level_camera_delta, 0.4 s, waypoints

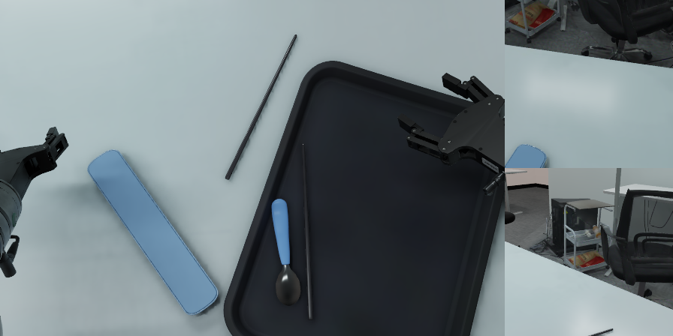R 199 643 237, -58 46 67, 74 -6 67, 64. L -257 666 197, -11 77 63, 97 -6 24, 64. Camera 826, 0 97 25, 100 0 0

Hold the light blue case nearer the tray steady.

R374531418478456475500 L589555445470456494500
